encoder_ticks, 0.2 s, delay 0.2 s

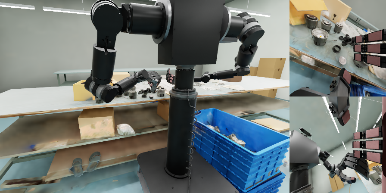R joints 135 -51 -158 -83 44 -7 143, 463 -200 272, 61 27 74, 2 93 -35, 62, tips -26 91 161, -22 156 182, -26 177 156, -24 195 128. L joints 67 82 140 94 133 14 58, 413 45 111, -9 -65 -75, -97 24 -8, 66, tips -23 -98 159, -19 -167 178, -25 -188 152, -24 -206 123. Camera -733 517 389, 91 -32 -28, -33 -94 0
3585,1467,246,1106,2552,1964,3677,62,-26,91,161,-22,156,182,-26,177,156,-24,195,128,2806,2976,3637,3113,3557,2210,2706,66,-23,-98,159,-19,-167,178,-25,-188,152,-24,-206,123

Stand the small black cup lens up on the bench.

done
